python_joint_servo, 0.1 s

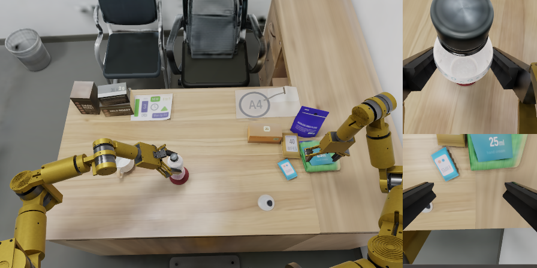R joints -47 39 86 -99 56 135 28, 440 -474 200, 2 -1 -100, -3 -100 1, 91. L joints 22 58 -14 -95 -73 60 2, 465 102 146, 13 -57 -81, -98 -22 0, 66. Camera 9 -7 1324, 45 0 -89, -3 -100 -2
right.servo_j([-0.815, 0.688, 1.501, -1.727, 0.985, 2.354, 0.491])
right.gripper.move(0.091)
left.servo_j([0.381, 1.011, -0.251, -1.665, -1.268, 1.041, 0.030])
left.gripper.move(0.066)

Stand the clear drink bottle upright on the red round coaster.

left.servo_j([0.385, 1.011, -0.249, -1.664, -1.266, 1.034, 0.035])
left.gripper.move(0.051)
